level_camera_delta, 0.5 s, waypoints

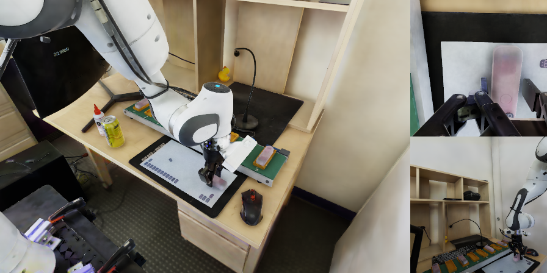R 25 610 504, -1 100 -1, -60 -1 -80, 46. Camera 632, -1 64 77, 100 1 0

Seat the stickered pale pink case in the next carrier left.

R501494500501501500499
